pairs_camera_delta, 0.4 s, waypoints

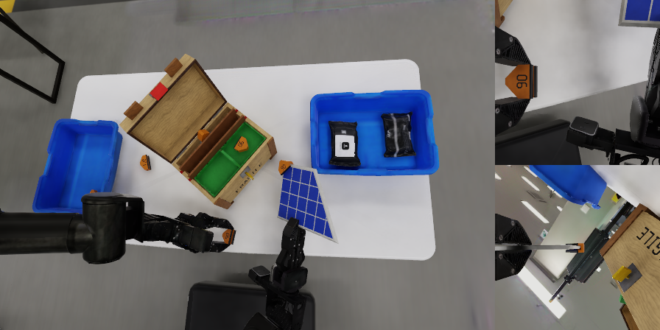R 118 143 698, 11 -99 -10, -79 -2 -62, 5. L -58 196 790, 64 26 72, -22 96 -15, 38. Camera 855, -17 -24 -96

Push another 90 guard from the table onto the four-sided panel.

R: position x=+0 y=+0 z=+0 rotation rx=+0.0 ry=+0.0 rz=-0.1 grip=-5 | L: position x=+70 y=-10 z=-16 rotation rx=-12.2 ry=+3.0 rz=-22.0 grip=-38
